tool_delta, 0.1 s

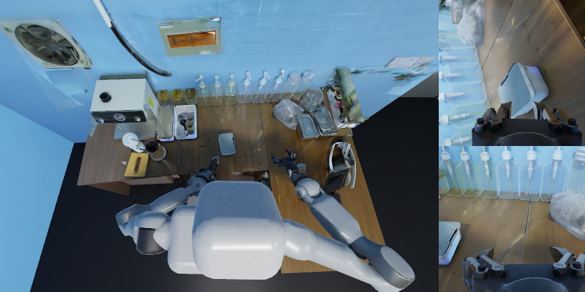R 339 1064 368, -20 58 79, 97 0 24, 89. L 0 1168 368, 42 53 74, -27 85 -46, 37. Camera 1276, 0 94 35, 100 0 0

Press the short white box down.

L501489467500501499513
